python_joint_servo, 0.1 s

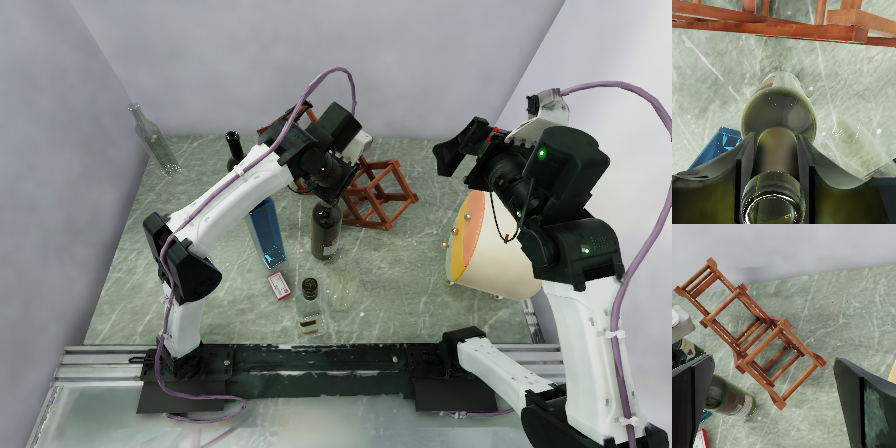R joints 12 56 84 -42 4 18, 277 -245 431, 97 14 -21, 7 -95 -30, 87. L joints -48 115 127 -71 -5 -7, 316 -19 247, 41 -31 -86, -62 -78 -1, 28. Camera -126 -3 854, 52 -4 -85, -1 -100 4
right.servo_j([0.212, 0.969, 1.473, -0.727, 0.062, 0.317])
right.gripper.move(0.087)
left.servo_j([-0.837, 2.013, 2.216, -1.247, -0.089, -0.126])
left.gripper.move(0.028)

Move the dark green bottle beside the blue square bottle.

left.servo_j([-0.835, 1.984, 2.216, -1.212, -0.085, -0.126])
left.gripper.move(0.000)
